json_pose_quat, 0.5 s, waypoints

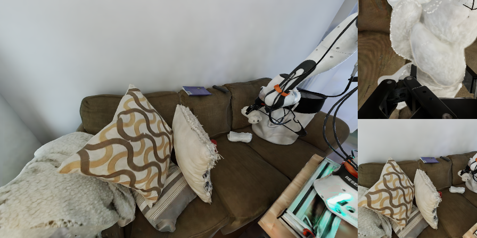R 540 -253 480, 35 -16 -92, 12 98 -13, 61. Camera 144 672 944, 69 -45 -56, -52 -85 6
{"arm": {"position": [0.540, -0.253, 0.480], "rotation": [0.183, 0.050, 0.979, -0.074], "gripper": 0.061}}

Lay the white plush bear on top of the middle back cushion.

{"arm": {"position": [0.695, -0.200, 0.641], "rotation": [0.247, -0.012, 0.966, -0.076], "gripper": 0.022}}
